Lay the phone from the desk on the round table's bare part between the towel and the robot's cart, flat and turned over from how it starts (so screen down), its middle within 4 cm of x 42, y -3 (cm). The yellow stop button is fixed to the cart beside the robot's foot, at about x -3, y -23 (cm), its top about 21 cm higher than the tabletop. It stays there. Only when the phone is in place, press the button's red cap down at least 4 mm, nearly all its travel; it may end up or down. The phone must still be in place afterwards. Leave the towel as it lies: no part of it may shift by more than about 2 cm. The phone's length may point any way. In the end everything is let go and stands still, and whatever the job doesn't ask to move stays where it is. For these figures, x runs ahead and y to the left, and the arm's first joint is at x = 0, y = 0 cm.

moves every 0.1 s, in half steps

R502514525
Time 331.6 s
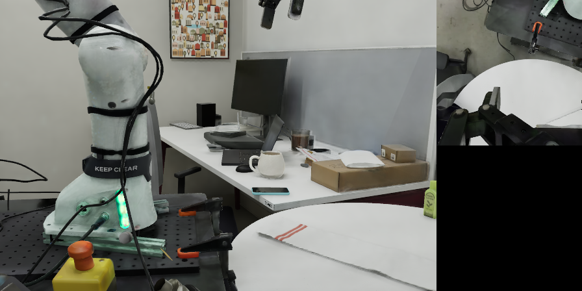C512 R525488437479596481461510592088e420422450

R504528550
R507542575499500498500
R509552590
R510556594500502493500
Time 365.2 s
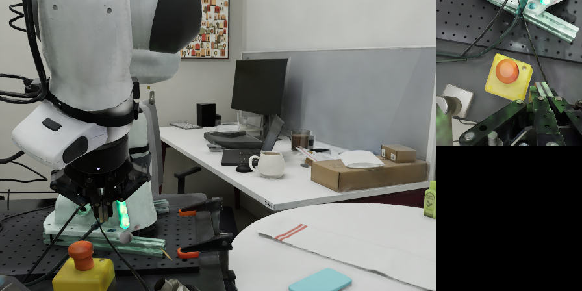C512 R457556391488586550597499526000e448417445

R459502510
R460502512
R462502511
R464500512497496502500
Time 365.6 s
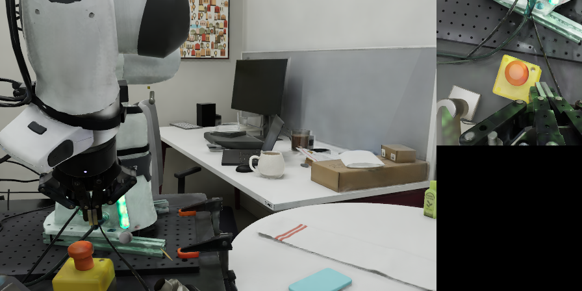C512 R454557391488586549597499526000e447417445

R466500510
R466500510
R469500511
R473500510
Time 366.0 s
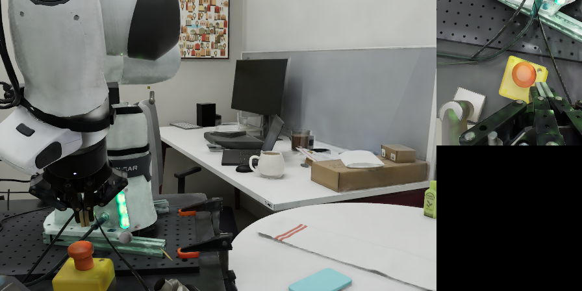C512 R451558391488586549597499525000e446417445

R479498512
R483496511
R485496510
R485496510
R485496510
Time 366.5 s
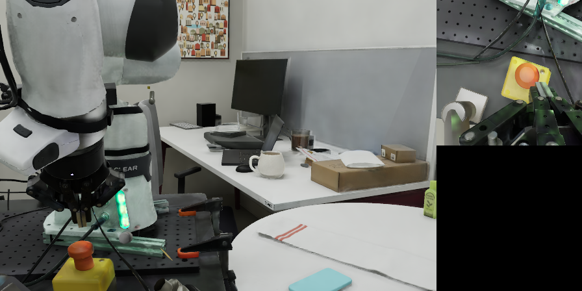C512 R450558392487586549597499526000e446417445

R488496511
R493494507
R498494504
R501496502
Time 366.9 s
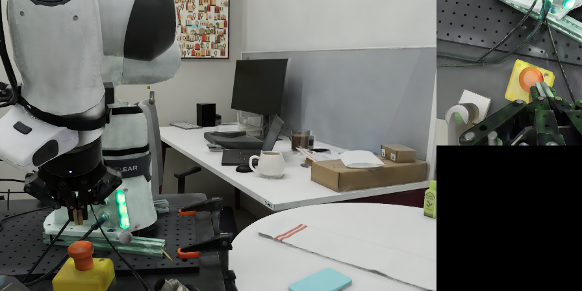C512 R448558393486587548596500528000e445417447

hold
hold
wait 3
R498506504
R495510511
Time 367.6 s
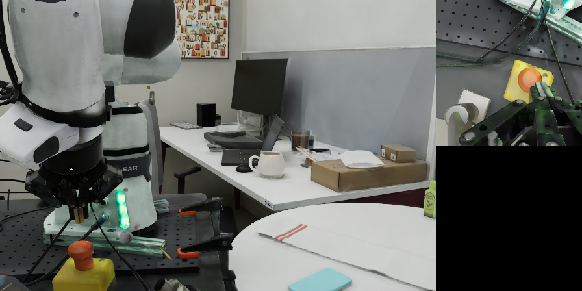C512 R448557393486587548596500528000e445417448

R492516517
R491518518
R492518520
R492518517
